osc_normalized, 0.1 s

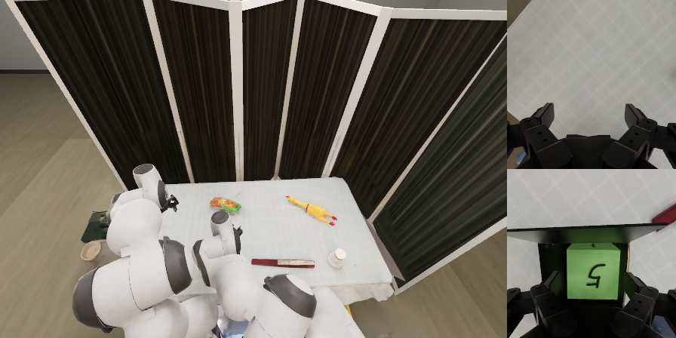R 333 147 93, 0 -2 -100, -56 -83 2, 74. L 436 438 241, 0 0 -100, 77 -64 0, 85. Camera -107 33 1150, 70 0 -72, 2 -100 3

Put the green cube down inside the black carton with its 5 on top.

[0.001, 0.000, 0.002, 0.000, 0.000, 0.000, -0.74, 0.000, 0.000, 0.000, 0.000, 0.000, 0.000, -0.99]
